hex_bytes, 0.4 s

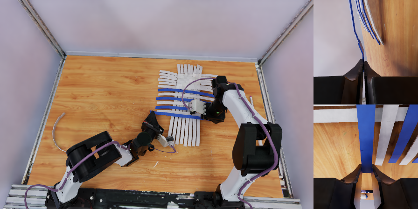R 276 814 287, -9 99 -6, 12 7 99, 14. L -18 809 315, 46 22 86, -17 97 -16, 1. Camera 855, 0 91 41, 100 0 0

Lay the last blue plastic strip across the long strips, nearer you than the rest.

7FC7FD873803882800FFF81887381883381D784FFF
